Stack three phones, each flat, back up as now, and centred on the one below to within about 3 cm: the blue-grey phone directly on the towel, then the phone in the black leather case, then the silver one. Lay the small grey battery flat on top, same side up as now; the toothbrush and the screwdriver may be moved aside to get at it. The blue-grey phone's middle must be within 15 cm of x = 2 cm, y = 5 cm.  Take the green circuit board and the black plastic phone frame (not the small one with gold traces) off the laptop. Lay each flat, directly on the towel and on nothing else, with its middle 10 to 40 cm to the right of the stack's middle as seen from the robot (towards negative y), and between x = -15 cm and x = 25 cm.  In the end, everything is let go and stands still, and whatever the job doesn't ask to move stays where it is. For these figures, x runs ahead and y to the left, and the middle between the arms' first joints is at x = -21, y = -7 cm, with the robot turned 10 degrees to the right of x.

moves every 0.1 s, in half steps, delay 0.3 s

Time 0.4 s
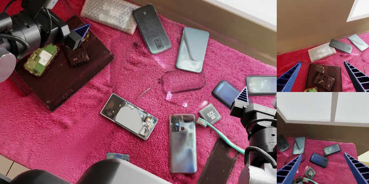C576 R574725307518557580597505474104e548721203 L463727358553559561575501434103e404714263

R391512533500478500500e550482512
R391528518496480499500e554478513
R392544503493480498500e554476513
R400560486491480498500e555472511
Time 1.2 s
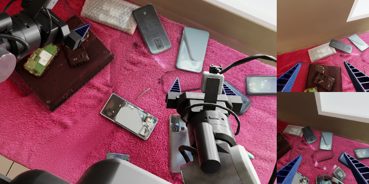C576 R534736313497561579600507498104e568712208 L463727358553559561575501434103e404714263

R492600423479496494500e545464503
R508592422479498494500e540464503
R521582423481500493500e537466499
R527568431484500494500e530470497
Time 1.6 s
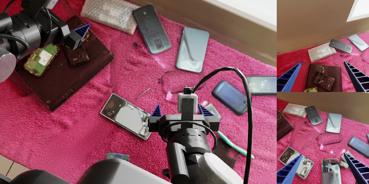C576 R527756299496571570600505502104e578705209 L463727358553559561575501434103e404714263

R526556440486500496500e524474497
R524540455490502495500e516482499
R515522475494502495500e509490502
R507508489e504496501
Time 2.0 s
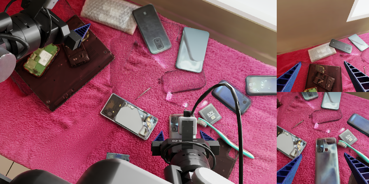C576 R532771285498579561600502500104e585699209 L463727358553559561575501434103e404714263

R504502499
hold
hold
hold
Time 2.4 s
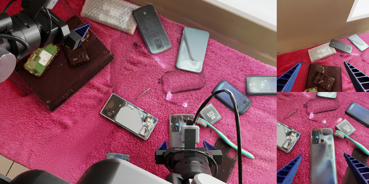C576 R533773282500581559600500500104e586697209 L463727358553559561575501434103e404714263

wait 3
R499502498500492500493
R499504498500484500493
R501508498500486500495
R499510498500490500500
R499512498500488500500
R500508500500492500500
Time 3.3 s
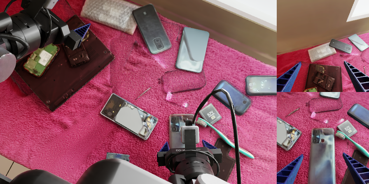C576 R534774282496581559600500507097e588695209 L463727358553559561575501434103e404714263

R502508499500494500500
R498510499500490500500
R501512498498490501500
R499508498498494501500
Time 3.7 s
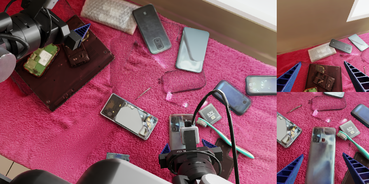C576 R533776282492581559599500513097e589694209 L463727358553559561575501434103e404714263

R502508499
R499510498
R498512499
R496508499
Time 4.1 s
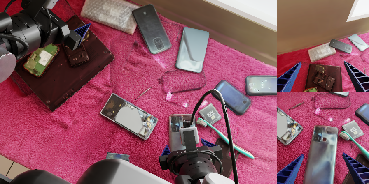C576 R534778281490581558598500518097e590693209 L463727358553559561575501434103e404714263

R496508499
R496510499
R496514499
R498508499
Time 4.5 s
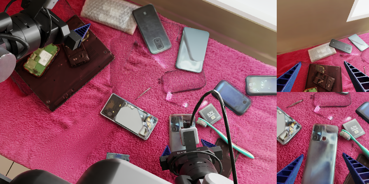C576 R534780281490581558598500518097e589694209 L463727358553559561575501434103e404714263

R498506499
R498506499
R498508499
R496506499
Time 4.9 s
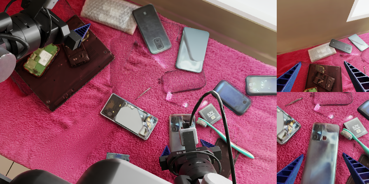C576 R534781281490581558598500518097e589695209 L463727358553559561575501434103e404714263

R496504499
R496504499
R498506499
R500500500
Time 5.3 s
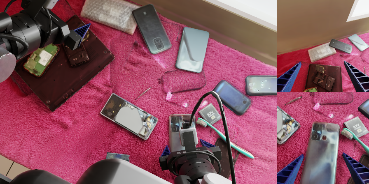C576 R533782281490581558598500518097e588695209 L463727358553559561575501434103e404714263

R500500500
hold
hold
R500500500500500500465
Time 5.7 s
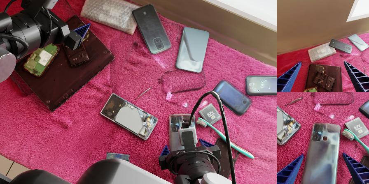C576 R533782282489581558598500518096e588695209 L463727358553559561575501434103e404714263

R500500500500500500465
R500500500500500500478
R500500500500500500483
R500490500500500500483
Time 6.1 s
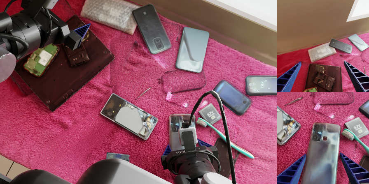C576 R533782282489581558598500518079e588695209 L463727358553559561575501434103e404714263

R500478500500500500483
R499452504
R500434506
R498454507
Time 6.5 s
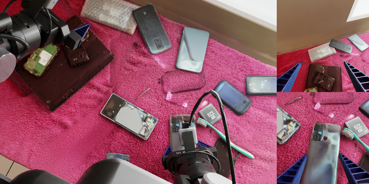C576 R533781281490582557598500518079e589694209 L463727358553559561575501434103e404714263

R497482505
hold
hold
hold
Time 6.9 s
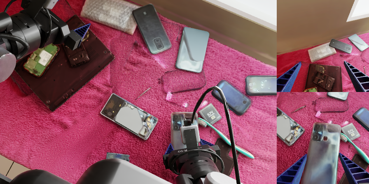C576 R533773281490581557598500518079e591691210 L463727358553559561575501434103e404714263

hold
R476494497502490499490
R456488492502480499490
R410486479501464502490
R381484473499450502490
R361488467499442502490
R361492468500442500490
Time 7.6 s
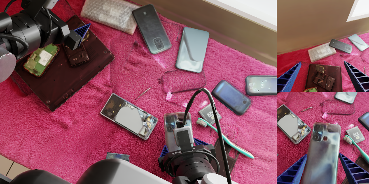C576 R525771280482581556595499532079e589692214 L463727358553559561575501434103e404714263

R357498463498440501490
R362500466500440500490
R363504468500442500490
R364506465500442500490
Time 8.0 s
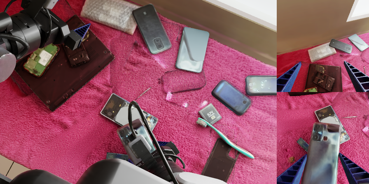C576 R496769273460581543573500568079e582693227 L463727358553559561575501434103e404714263

R383524472500448500490
R399544478500456500490
R444552488500476500490
R477548494500490500490
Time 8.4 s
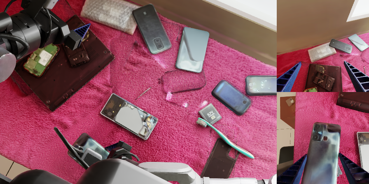C576 R468771266445581523539500592079e568695242 L463727358553559561575501434103e404714263

R499540496
R494526495
R497516497e497520482
R497510497e499520482
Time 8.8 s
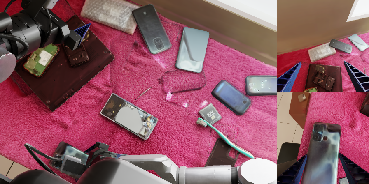C576 R461780265443581517528500596079e559697246 L463727358553559561575501434103e404714263

R498506499498502501514
R500504500500502500514
R499502498500500500511
hold
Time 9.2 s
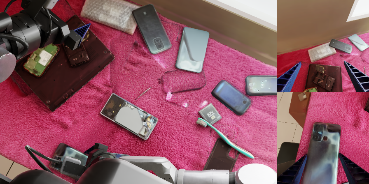C576 R460782265443581516527500596081e559699245 L463727358553559561575501434103e404714263

hold
hold
R499480498 L485516492490498509480
R501460498 L468532484479496519480
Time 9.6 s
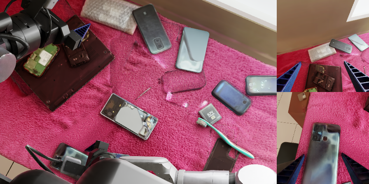C576 R460782265443581517527499596092e559699244 L463727358553559561575501434103e403713264

R524430510500508500500 L441558472460492533488
R549412517500516500500 L421580461446488543500
R582428530501526502500 L410590456440488549500
R606454535501532504500 L409594454435488549500e488438585
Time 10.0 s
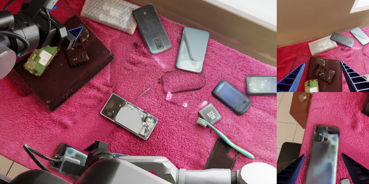C576 R462775265444581517530500596092e563696244 L456734354542575551577500436084e402710270

R624476538502536501512 L417600460439488541500e495444573
R620480537501538502512 L425606464448490536500
R620484537501538502507 L457588475469494522500
R622484539502538501500 L483564491488496508500
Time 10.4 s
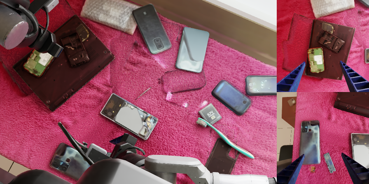C576 R484764272449580530550499587097e578689237 L438754345510598514582500443084e400702283

R622486537501538502500 L499532498e488482510
R622486539501538502500 L499510498e479472513
R623486540502538501500 L494500502
R625486540502538499500
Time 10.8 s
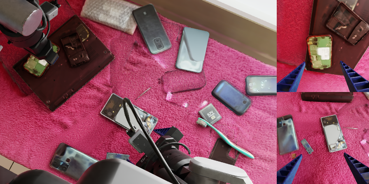C576 R509761280458580543572500569103e592682224 L433768341501600500584499446084e402699288

R627486539500538500500
R627486539500538500500 Le488480510
R629486541502540499500 Le485474513
R627486539502538501500 L496500501
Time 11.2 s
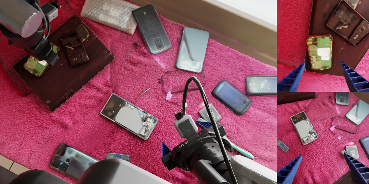C576 R535758288471579554588500547103e599673213 L432768341500600500584500446084e400696289

R622488537502536499500
R620488537502536499500
R588490528502526499500
R565492520502518499500 Le489476512
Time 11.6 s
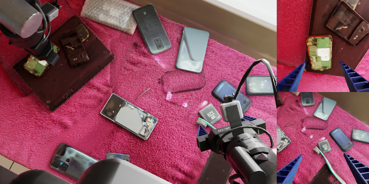C576 R560756296487579560598500521103e601667208 L432768341500600500584500446084e398693290

R528496510500508500500 Le490478509
R512496505
hold
hold
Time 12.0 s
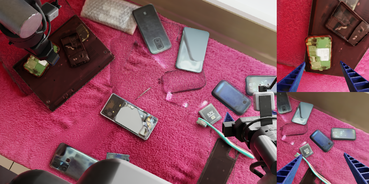C576 R574754300495578562600500508103e602665207 L432767342500600500584500446084e397692291

hold
hold
hold
hold
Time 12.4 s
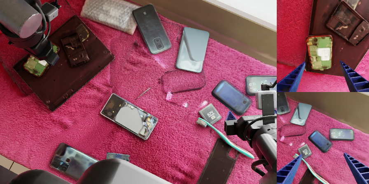C576 R574754300495578562600500508103e602665207 L432768341500600500584500446084e397691291

hold
L499502502
L497506505
L497508505500502500500
L499508504
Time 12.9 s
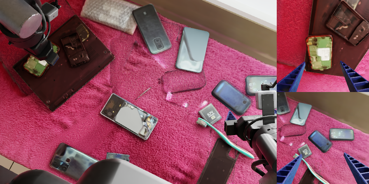C576 R574754300495578562600500508103e602665207 L432768342500600500584500446084e397691292

L499510504
L497512505e500492508
L497510505e500490508
L497508503
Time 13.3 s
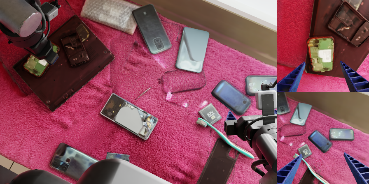C576 R574754300495578562600500508103e602665207 L432769343500600500584500445084e397691292

L500510500
L501514498
L500510500
L499510498
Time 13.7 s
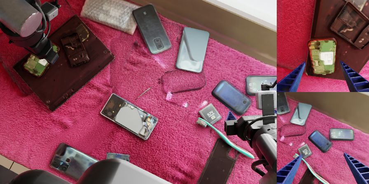C576 R574754300495578562600500508103e602665207 L431771343500600500584500445084e398690293

L498510501
L499512498
L499510498
L499508498
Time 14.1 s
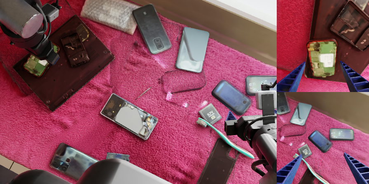C576 R574754300495578562600500508103e602665207 L432773343500600500584500445084e398691293

L498508501
L500508500
L500508500
L500506500
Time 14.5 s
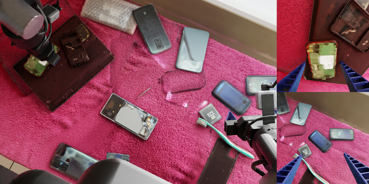C576 R574754300495578562600500508103e602665207 L431775343500600500584500445084e399692292

L500500500
hold
hold
hold
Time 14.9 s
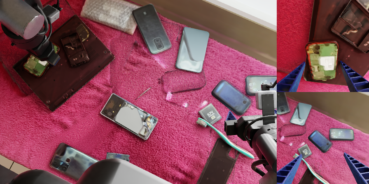C576 R574754300495578562600500508103e602665207 L431775343500600500584500445084e399692292

L500500500500500500465
L500500500500500500465
L505502496499500498476
L508502493499500498483
L508490493498500499483
L507480496498502499483
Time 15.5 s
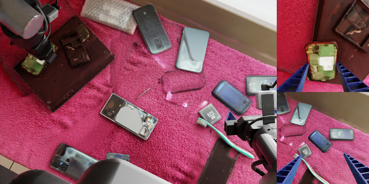C576 R574754300495578562600500508103e602665207 L430775344499600501584501446067e399691293

L499456504
L497438505
L499458504
L499486504
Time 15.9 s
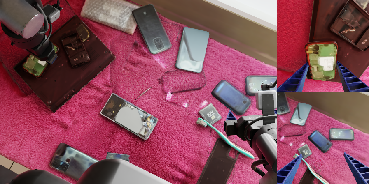C576 R574754300495578562600500508103e602665207 L432771343500600499584500445067e398690293

hold
L496498501
L496498501
L496498501
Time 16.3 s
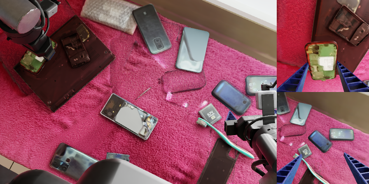C576 R574754300495578562600500508103e602665207 L432765343500600500584500445067e397689293

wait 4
L514498485
L530496468
L561496440
L584496417500500500490
L598496402e512514498
L598496402e519512507
L600498401499504498490
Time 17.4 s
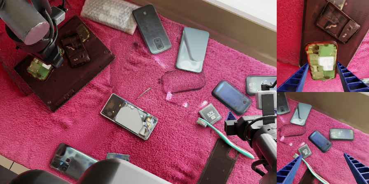C576 R574754300495578562600500508103e602665207 L442764333500600500585501447067e398691292

L602500401
L602500401499502498490
L602500401e572524518
L602500401e580516522
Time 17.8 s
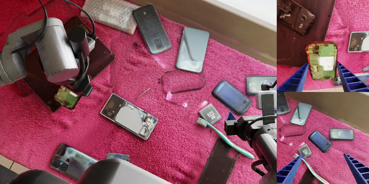C576 R574754300495578562600500508103e602665207 L462764312500600500585500447067e405696293

L600500401500502500490
L599502399
L598502402
L596510402e608510493
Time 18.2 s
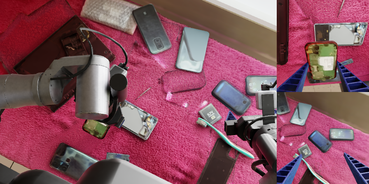C576 R574754300495578562600500508103e602665207 L483764292500600500586500448067e421702294

L595516407e611504486
L576544425
L555570446
L523570472
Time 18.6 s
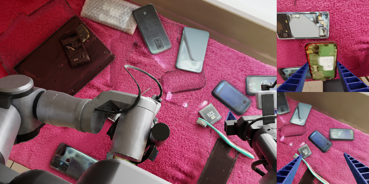C576 R574754300495578562600500508103e602665207 L503766272500600500586500448067e441707291

L506554486e511490509
L499536498e507480523
L499522504
L500514500
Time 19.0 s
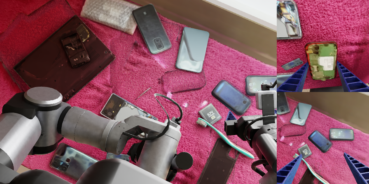C576 R574754300495578562600500508103e602665207 L510779264500600499586499448067e450709287

L499510498
L501506498500498500514e507484517
L501504498500498500514e510480520
L501500504502502499511
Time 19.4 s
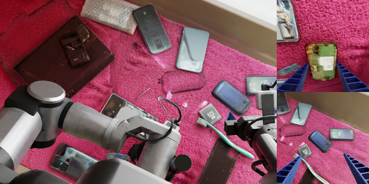C576 R574754300495578562600500508103e602665207 L510782265500600500585500448067e451706289

hold
hold
hold
L502482499
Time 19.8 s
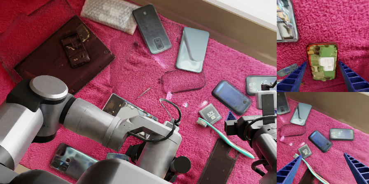C576 R574754300495578562600500508103e602665207 L510782265500600501586500448079e452704291

L500462500
L489430520500494500500
L478410538500488500500e482452551
L461430572501478498493e450444563
L446456598503472497493
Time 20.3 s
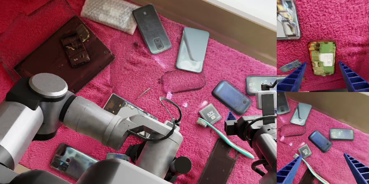C576 R574754300495578562600500508103e602665207 L508775266499600500586501449079e450701295

L433480606502466499495
L435492603499464498500
L431498604500464500500e410458521
L430498607500464500500e419456514
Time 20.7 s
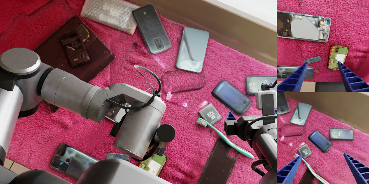C576 R574754300495578562600500508103e602665207 L498764284500600501595500467073e438692304

L430496609500464500500
L430498607500464500500
L430498607500464500500
L430498609501464502500
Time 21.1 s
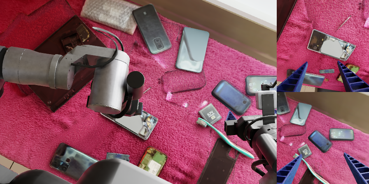C576 R574754300495578562600500508103e602665207 L483764305500600500600500492073e421685307

L430498609501464502500
L428498609500462500500
L431502604500464500500
L434506599500466500500e499504498
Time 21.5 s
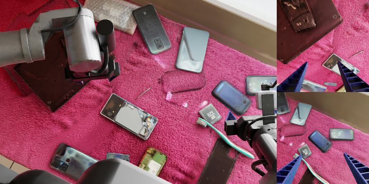C576 R574754300495578562600500508103e602665207 L470763327500600500599500517073e411680307

L454514568500476500500e508512498
L472524538500486500500
L489518514
L495508504
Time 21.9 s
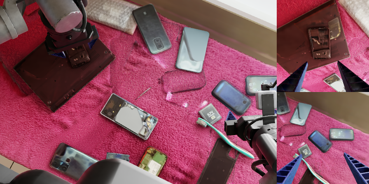C576 R574754300495578562600500508103e602665207 L457764346500600500592500538073e409678307

hold
hold
L501514498
L504528493501498502500
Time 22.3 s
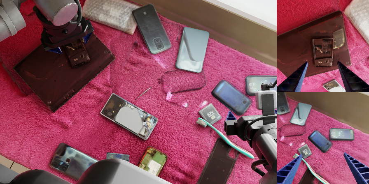C576 R574754300495578562600500508103e602665207 L456766348500600500592500540073e410680306

L502534491
L501530496
L498522499
L498516499
L498512499
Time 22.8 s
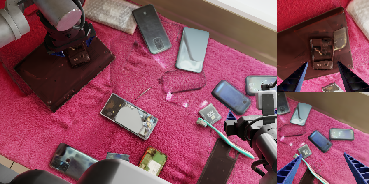C576 R574754300495578562600500508103e602665207 L457771347500600501591500541073e412682306

L498510499
L498506499500500500464
L498504501500498500464
L498502501500500500477
